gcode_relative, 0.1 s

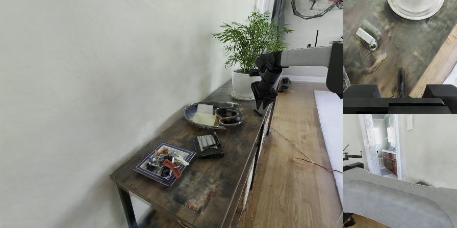R 381 -408 45, 27 -38 -89, -81 -58 0, 26. Camera 299 437 393, 53 -73 -43, -83 -56 -7

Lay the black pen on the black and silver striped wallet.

G91 G1 X3.3 Y-4.2 Z-3.7 A-0.4 B-0.4 C0.0 S25.6
